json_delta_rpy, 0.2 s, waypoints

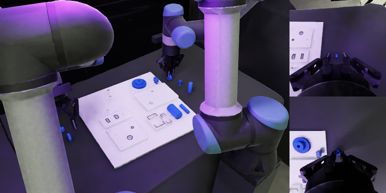R 504 -348 35, 0 0 -100, -13 -99 0, 14. L 474 168 57, -47 6 -88, 12 99 0, 43. Camera -272 427 835, 59 -48 -65, -63 -77 0

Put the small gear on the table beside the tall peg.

{"right": {"rotation": {"roll": 0.2, "pitch": 0.0, "yaw": -0.2}, "grip": 0.33}, "left": {"position": {"x": 0.6, "y": -0.4, "z": 0.6}, "rotation": {"roll": -0.2, "pitch": 0.7, "yaw": -0.3}}}
